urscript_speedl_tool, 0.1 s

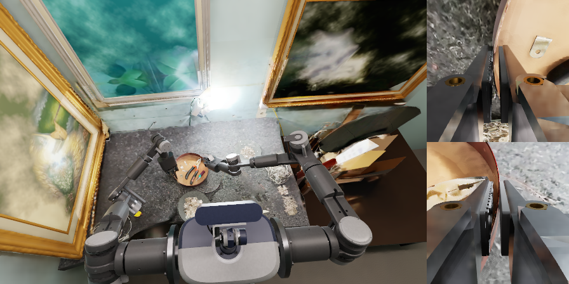R -72 1236 681, -51 64 57, 75 1 67, 5. L -248 1235 561, 14 97 -18, 84 -2 54, 4. Camera 1290, -1 84 55, 100 1 0

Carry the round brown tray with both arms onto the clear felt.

speedl(in_tool([0.029, -0.045, 0.028, -0.01, 0.01, -0.03]), a=5) # right
rq_move(255) # right
speedl(in_tool([0.030, -0.047, -0.004, 0.00, 0.00, 0.00]), a=5) # left
rq_move(255) # left
